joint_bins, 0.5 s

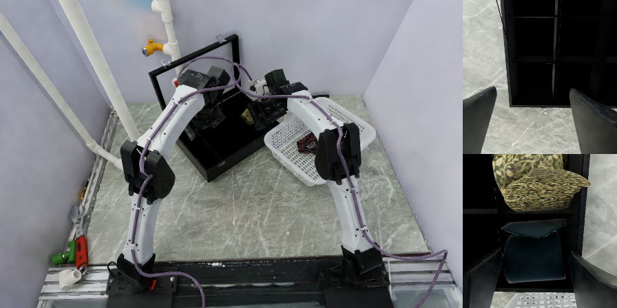R joints 19 140 129 -47 -9 -14, 539 -95 84, 45 33 -83, 59 -81 0, 73. L joints -28 127 134 -84 -27 -61, 423 132 186, 39 30 -87, 59 -81 -1, 80. Camera -141 32 851, 57 0 -82, -2 -100 -2

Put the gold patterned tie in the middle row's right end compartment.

128 128 120 135 128 128 214 128 128 128 128 128 128 233
